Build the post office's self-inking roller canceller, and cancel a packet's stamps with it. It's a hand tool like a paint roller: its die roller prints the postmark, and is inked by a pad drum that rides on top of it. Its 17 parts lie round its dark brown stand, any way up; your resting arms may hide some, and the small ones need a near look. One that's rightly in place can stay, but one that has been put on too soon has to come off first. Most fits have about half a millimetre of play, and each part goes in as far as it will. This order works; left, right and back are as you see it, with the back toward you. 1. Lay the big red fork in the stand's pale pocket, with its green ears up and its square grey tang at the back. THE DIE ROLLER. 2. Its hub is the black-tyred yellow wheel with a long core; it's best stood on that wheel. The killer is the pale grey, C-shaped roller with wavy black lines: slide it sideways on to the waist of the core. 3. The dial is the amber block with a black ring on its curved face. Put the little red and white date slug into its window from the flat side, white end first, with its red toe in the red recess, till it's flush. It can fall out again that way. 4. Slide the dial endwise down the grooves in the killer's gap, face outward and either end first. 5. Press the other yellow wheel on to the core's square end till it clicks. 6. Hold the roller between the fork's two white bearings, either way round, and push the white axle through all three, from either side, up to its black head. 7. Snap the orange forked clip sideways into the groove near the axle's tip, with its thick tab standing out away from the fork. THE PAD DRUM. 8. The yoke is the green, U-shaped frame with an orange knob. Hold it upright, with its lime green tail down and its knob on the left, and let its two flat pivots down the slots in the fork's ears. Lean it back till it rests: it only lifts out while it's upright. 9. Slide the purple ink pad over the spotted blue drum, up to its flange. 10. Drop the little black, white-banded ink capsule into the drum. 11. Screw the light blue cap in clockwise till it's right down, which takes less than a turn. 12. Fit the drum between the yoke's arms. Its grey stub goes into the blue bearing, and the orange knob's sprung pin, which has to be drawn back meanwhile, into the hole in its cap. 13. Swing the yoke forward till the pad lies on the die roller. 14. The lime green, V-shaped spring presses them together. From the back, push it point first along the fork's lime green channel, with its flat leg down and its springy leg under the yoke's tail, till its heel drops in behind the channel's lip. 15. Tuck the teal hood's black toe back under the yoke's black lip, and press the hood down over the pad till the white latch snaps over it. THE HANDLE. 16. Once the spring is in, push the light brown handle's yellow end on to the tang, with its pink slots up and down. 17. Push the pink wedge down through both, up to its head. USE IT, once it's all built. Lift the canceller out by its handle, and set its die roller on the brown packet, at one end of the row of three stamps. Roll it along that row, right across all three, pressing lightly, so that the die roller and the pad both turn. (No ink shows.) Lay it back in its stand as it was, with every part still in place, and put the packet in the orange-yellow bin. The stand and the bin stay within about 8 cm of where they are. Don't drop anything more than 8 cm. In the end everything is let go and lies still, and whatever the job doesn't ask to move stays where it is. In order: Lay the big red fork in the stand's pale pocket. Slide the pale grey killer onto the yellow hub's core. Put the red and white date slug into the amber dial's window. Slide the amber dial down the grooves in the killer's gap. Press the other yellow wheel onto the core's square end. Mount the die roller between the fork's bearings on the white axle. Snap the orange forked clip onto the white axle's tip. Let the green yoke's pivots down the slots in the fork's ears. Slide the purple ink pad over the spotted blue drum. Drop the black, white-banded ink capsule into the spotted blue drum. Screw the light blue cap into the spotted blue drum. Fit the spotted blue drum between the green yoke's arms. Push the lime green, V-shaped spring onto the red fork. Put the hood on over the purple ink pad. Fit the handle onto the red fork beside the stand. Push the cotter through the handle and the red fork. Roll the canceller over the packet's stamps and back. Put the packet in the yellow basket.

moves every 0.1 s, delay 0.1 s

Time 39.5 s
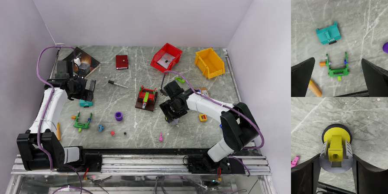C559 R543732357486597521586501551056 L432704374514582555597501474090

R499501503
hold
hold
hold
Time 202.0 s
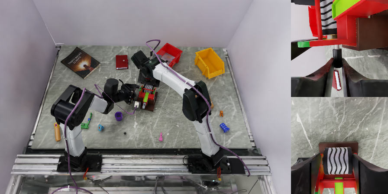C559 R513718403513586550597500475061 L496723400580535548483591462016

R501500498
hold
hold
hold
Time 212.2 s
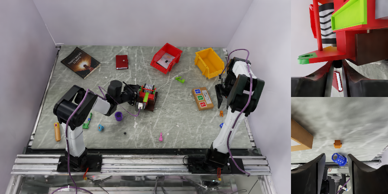C559 R613732372498596471600500491044 L500723399579534551483592464016

R501512496
R502512497
R502509498
R502507499503500499500
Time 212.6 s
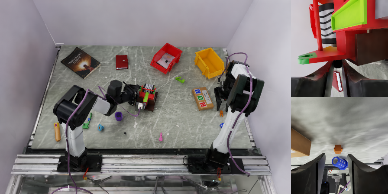C559 R613735370497595470600500490044 L500723399579534551483592464016

R501507499503500499500
R501508497
R501506498
R502503499503500499500
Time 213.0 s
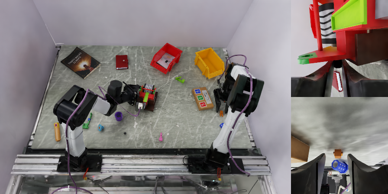C559 R613738369497595470600500490044 L500723399579534551483592464016

R502500501503500499500
R502499501503500499500
R501498501
R501498500
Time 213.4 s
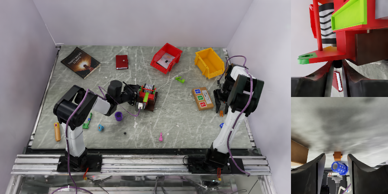C559 R613738370497596471599500490044 L500723399579534551483592464016

R501497500
R501496501
R501496502
R501497502
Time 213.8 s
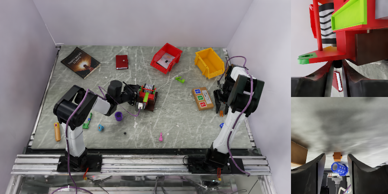C559 R613738369498596472599500490044 L500723399579534551483592464016

R500497501
hold
hold
hold
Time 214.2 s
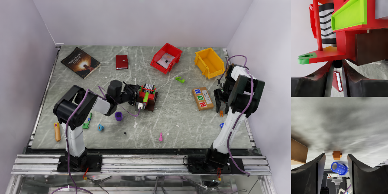C559 R613738370498596473599499490044 L500723399579534551483592464016

R500500499500500501460
R500500499500500501460
R500500499500500500469
R499500500500500500490
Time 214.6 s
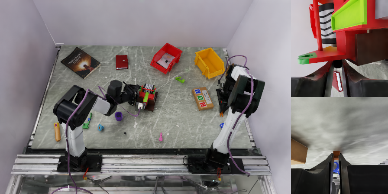C559 R614738370498596473600499490011 L500723399579534551483592465016

R499500500500500500490
R499500500500500500490
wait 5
R500491500
R500481500
R493470502503498502490
R486461504506496505490
R475458509511491509490
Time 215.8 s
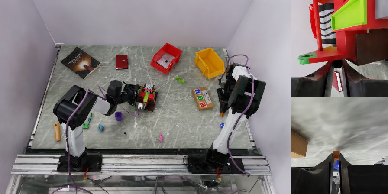C559 R613733369498597474600499490011 L500723399579534551483592465016

R464459513515487512490
R455465515517484515490
R451472515517483516490
R450479512516483517490
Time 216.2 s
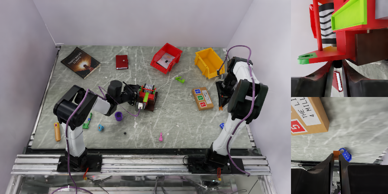C559 R604720373492599491600508504011 L500723399579534551483592465016

R451484511516483517490
R451486514518482518490
R451485517520482518490
R451485519521482518490
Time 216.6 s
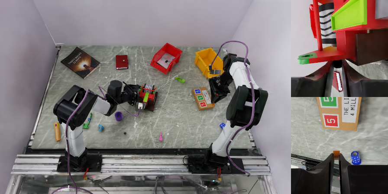C559 R591714374480598503596519521011 L500723399579534551483592465016

R450485521521482518490
R449486522521482518490
R449486522521482518490
R449486521521482518490
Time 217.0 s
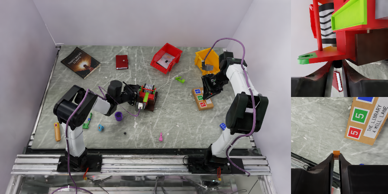C559 R579710377466593516588526539011 L500723399579534551483592465016

R449485521522482518490
R448484522523482518490
R448483523523481519490
R448483523523481519490
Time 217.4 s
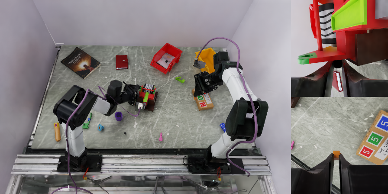C559 R567706380451584525578528556011 L500723399579534551483592465016

R448483523524481519490
R447484522524481519490
R446482522524481519490
R446480523525480520490
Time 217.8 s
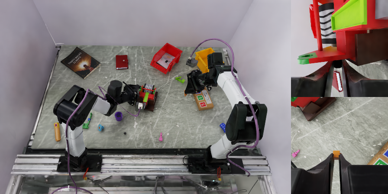C559 R554704383437571530564527572011 L500723399579534551483592465016

R447480522525480520490
R447481521526480520490
R447481520526480519490
R446482520526480519490
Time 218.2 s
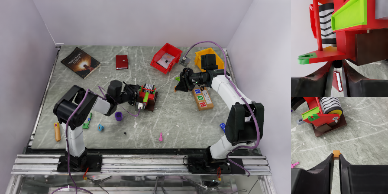C559 R542702387423556531549520585011 L500723399579534551483592465016

R447484519526480520490
R450493518524481519490
R454503516520482517490
R465512513514486513490
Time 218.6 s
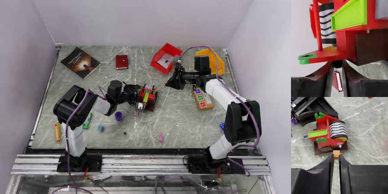C559 R529700391412538529533505594011 L500723399579534551483592465016

R475515510510490510490
R484516507507493508490
R488515505504495506490
R489515504503495505490
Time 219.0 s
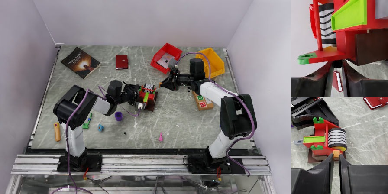C559 R526705393409532527529500596011 L500723399579534551483592465016

R490511503501496504490
R490511501501496504490
R490512500500496504490
R491514500499496504490
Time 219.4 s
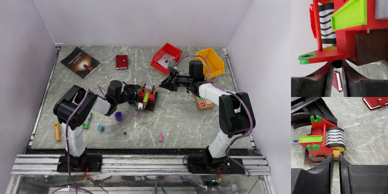C559 R526707394409530528529498596011 L500723399579534551483592465016

R491516500499495503490
R491516500499495503490
R491513499499495503490
R491510499499496503490
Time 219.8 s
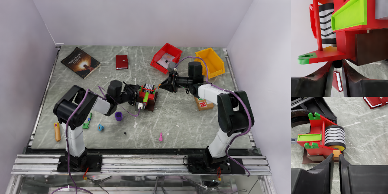C559 R525710394409531528528498596011 L500723399579534551483592465016

R491507499500496503490
R491506499500496503490
R492507498499496503490
R492507498499496503490
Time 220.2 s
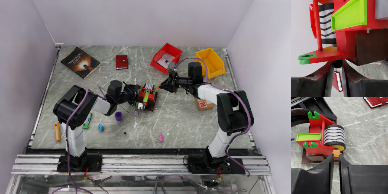C559 R525710394409530528528498596011 L500723399579534551483592465016

R493506498499496502490
R495504498499497502490
R497500499
R499497500
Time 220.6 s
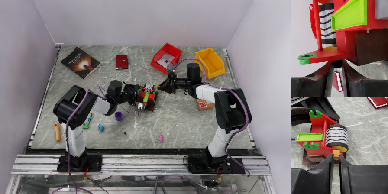C559 R523712394407528524525500597011 L500723399579534551483592465016

hold
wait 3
R500503501
R500506500500499501490
R500507500
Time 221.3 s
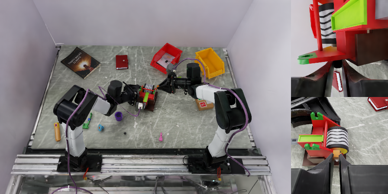C559 R523712394407527524524499597011 L500723399579534551483592465016

R500507500
R501505499
R501502500
hold
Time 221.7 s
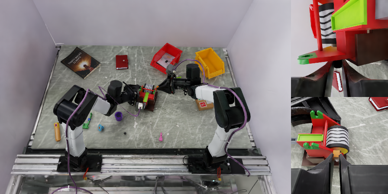C559 R523713393406527523523499597011 L500723399579534551483592465016

R501502500
R501502500
R501502500
R501502500
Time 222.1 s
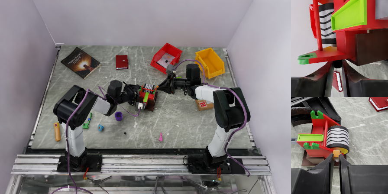C559 R523714393406527523523499597011 L500723399579534551483592465016

hold
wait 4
R501502501
R500505501
R500508501
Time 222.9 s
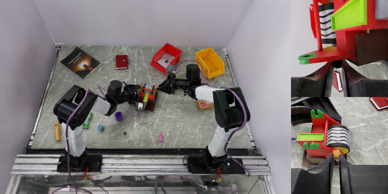C559 R523714393406527523523499597011 L500723399579534551483592465016

R500508500
R500505500
hold
hold
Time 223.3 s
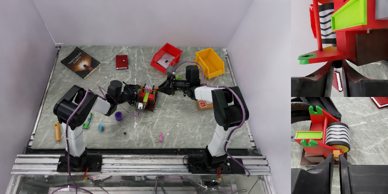C559 R523716393406527523523500597011 L500723399579534551483592465016

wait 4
R501503500
R500506500
R500509500
R500509500
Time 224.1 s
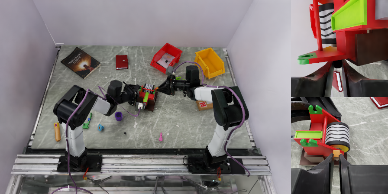C559 R523717393406526523523499597011 L500723399579534551483592465016

R501507500
R501505500
R501503499
R500502499
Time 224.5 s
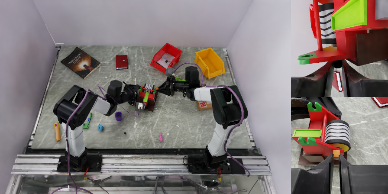C559 R522718393406526522523499597011 L500723399579534551483592465016

R501502499
R501502499
R501502500
R500502499
R500502499
hold
R501502500
R501502500
hold
R501503499498501499490
R501505499497501499490
R502508499496501498490
R503510498495502498490
R503510498495502498490
R502510498495502498490
R502510498495501498490
R502510498495502498490
R502510498495502498490
R502510498495502498490
R503510498495502498490
R503509498496501498490
R502508498496501499490
R501508498496501499490
R501508498496501499490
R501508498496501499490
R502508498496501499490
R501508498497501499490
R501508498497501499490
R501508498497501499490
R502508498497501499490
R502508498497501499490
R501505499 L501499500500501499517
R500502500499500499490 L501499500500501499517
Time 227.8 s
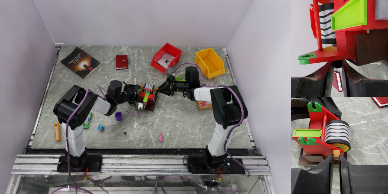C559 R522718393406526522523499597011 L500723399579534551483592465016

R500499501500500500490 L501499500500501500515
R500497501501500500490 L498495504
R500497501 L497494504
R499497501 L497494505
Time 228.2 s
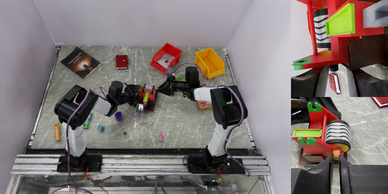C559 R522718393406526522523499597011 L501725398579536549482591463033

R500497501501500500514 L497494504
R500497501501500500514 L497495504
R500497502501500500513 L497495504
R497487505506498502500 L497495504
R495476510511498504500 L498495504
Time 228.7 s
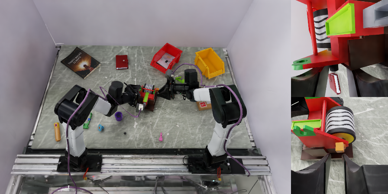C559 R524725391408532522525509596024 L501725398579536549482591463033

R495475510512498504500 L498495504
R495475510512498504500 L498495504
R496476509511498504500 L498495503
R496479507509498503500 L498495504
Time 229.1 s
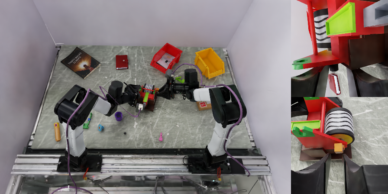C559 R524723392407530523525505597024 L501725398580536548482591463033

R497482505507498503500 L498496503
R498488503505498502500 L498496503
R499495501 L498496503
L498496503
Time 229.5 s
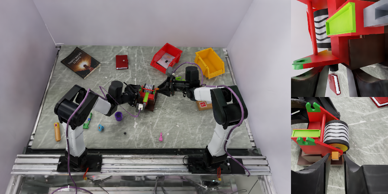C559 R522718394406526523523498597024 L501725398580536548482591463033

R500504499 L498496503
R501504499 L498496503
R501504499 L498496503
R501504499 L498496503
R501504499 L499496503
R501504499 L499496503
R501503499 L499496502
R501503499 L499496502
R501503499 L499497502
R501503499 L499497502
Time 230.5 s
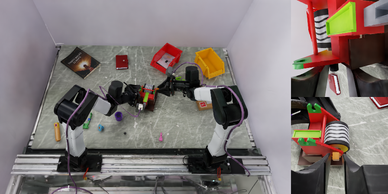C559 R522718394406526523523498597024 L501725398580536548482591463032

R500502500 L499497502
R500502500 L500497502
L500497502
L499497502
L499497503
L499497502
L500497502
L500497502
L500497502
L500497502
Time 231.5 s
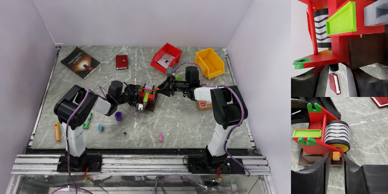C559 R523718394406526523523499597024 L500725398579536549481591463032

L501497501
L501497501
L501497500
R508495498 L495494494
R515488497 L489490487
R522482495 L483488481
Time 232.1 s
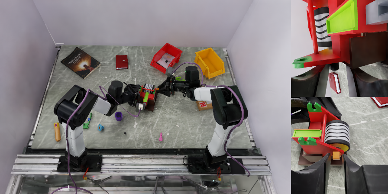C559 R524719394407527523524500597024 L500723398579535550482591464032

R526473493500500500500 L479490477
R531466489500503499500 L476495476496498500500
R534466486498506497500 L475501474491496501500
R528472486497506497500 L480507477489496502500
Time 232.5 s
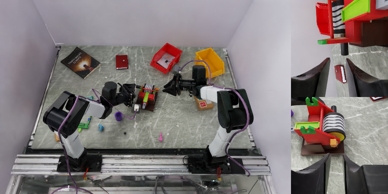C559 R533712393408529528529501596024 L493716393578532553484593467032

R531480484494510494500 L478511481484490502490
R535489483490515491500 L475517484479484502490
R541493483487520489500 L470523483475480503493
R545494484487523487500 L469524483473478503500
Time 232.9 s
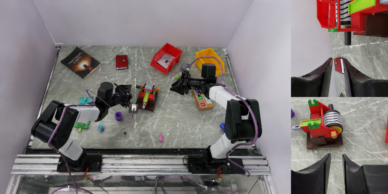C559 R543705390414536537541504591024 L487711390573536559489590459022

R543499483486524487500 L470526483472477503500
R542504482484524487500 L472527484471476503500
R541505483483525487500 L476523486472476503500
R542505483482526488500 L477515489474476502500
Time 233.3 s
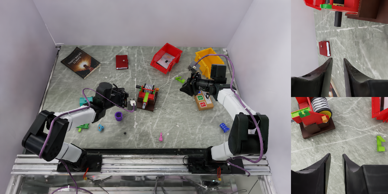C559 R555704386429550549559506580024 L479715387558551563497579439022

R541502485483527488500 L478512490476476502500
R541498487485527488500 L477512488476475502500
R541496487486527487500 L477513487476476502500
R541496487487528487500 L477513486476476502500
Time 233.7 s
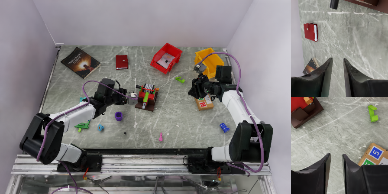C559 R566705382447565555577508564024 L473715386543563565511567427022

R542496486487528487500 L477512487476476503500
R542497486487528487500 L477513486476475503500
R541496486487528488500 L477516486475475503500
R540496487488527488500 L476520485474475504500
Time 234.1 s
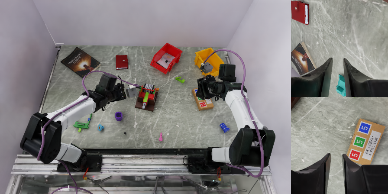C559 R576704379469577556590505544024 L468713385530573562527556421022

R529496489492521491500 L474522484474475504500
R519497493495514494500 L474520484474475504500
R511498495497509497500 L472518484475474504500
R507496498499506498500 L473517484475474504500
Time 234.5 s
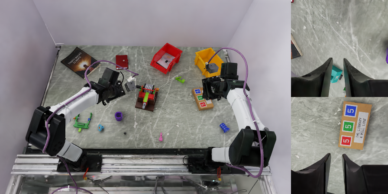C559 R582705376482583553595501531024 L462715383516584552542541419022

R505495500501505499500 L474516483475474504500
R504494501501504499500 L475516482475474504500
R503494501502503500500 L475516481475474504500
R502494502 L475515480474475504500
